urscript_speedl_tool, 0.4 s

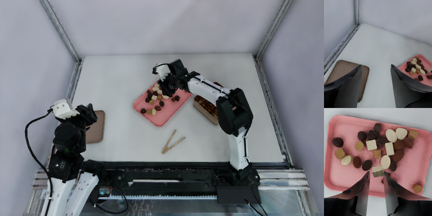R -12 844 593, -59 71 38, 52 -2 86, 21. L -330 654 385, -23 6 97, 95 -21 23, 53. Camera 957, -3 87 50, 100 3 0

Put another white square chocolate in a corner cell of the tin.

speedl(in_tool([-0.143, 0.139, -0.176, -0.06, -0.20, 0.13]), a=5) # right
rq_move(255) # right
speedl(in_tool([0.000, 0.000, 0.000, 0.00, 0.00, 0.00]), a=5) # left
rq_move(103) # left
